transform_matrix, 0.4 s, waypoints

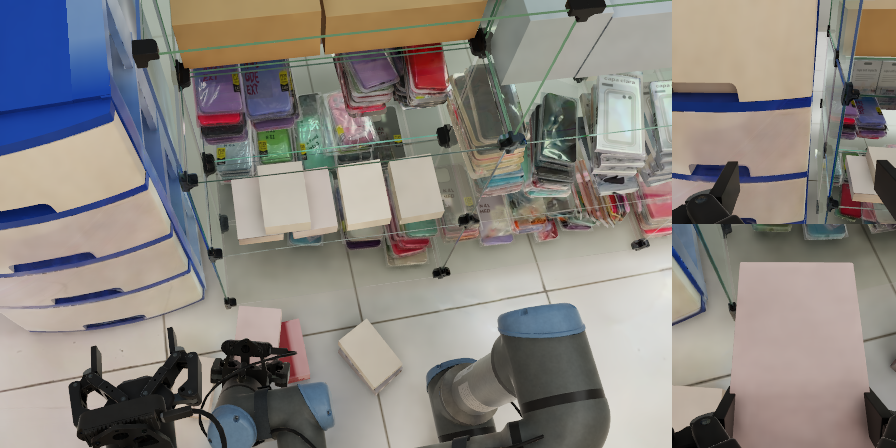R 273 63 212, 53 -12 -84, -21 -98 0, 79. L 217 184 699, 94 10 -33, 10 -99 0, 88. Camera -3 -5 1527, 38 -10 -92, -16 -99 4
right matrix: 0.819 -0.213 0.533 0.273 -0.177 -0.977 -0.119 0.063 0.546 0.003 -0.838 0.212; gripper: 0.079
left matrix: 0.326 0.101 0.940 0.217 0.032 -0.995 0.096 0.184 0.945 -0.001 -0.327 0.699; gripper: 0.088

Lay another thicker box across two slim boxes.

right matrix: 0.831 -0.093 0.549 0.304 -0.077 -0.996 -0.053 -0.058 0.551 0.002 -0.834 0.319; gripper: 0.068
left matrix: 0.326 0.100 0.940 0.217 0.031 -0.995 0.095 0.184 0.945 -0.001 -0.327 0.699
